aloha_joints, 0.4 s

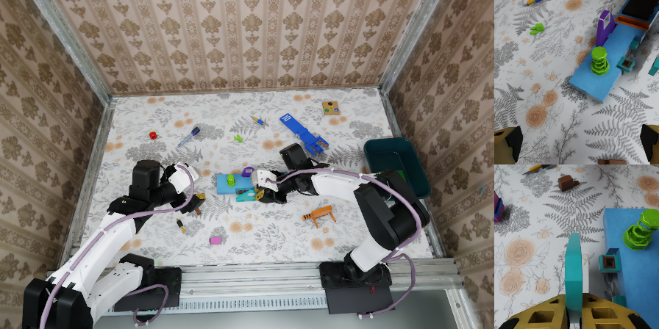R joints 28 94 44 -8 -44 -49, 240 -30 78, -2 79 -62, 100 4 2, 8. L joints -19 55 30 -17 23 33, 255 164 138, 54 -56 -63, -79 -58 -17, 84. Camera -138 -9 939, 49 1 -87, -3 -100 -2
[-0.333, 0.964, 0.524, -0.301, 0.394, 0.568, 0.91, 0.496, 1.640, 0.771, -0.138, -0.763, -0.859, 0.09]

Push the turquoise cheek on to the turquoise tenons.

[-0.264, 1.007, 0.614, -0.421, 0.463, 0.516, 0.90, 0.491, 1.733, 0.781, -0.062, -0.740, -0.846, 0.00]
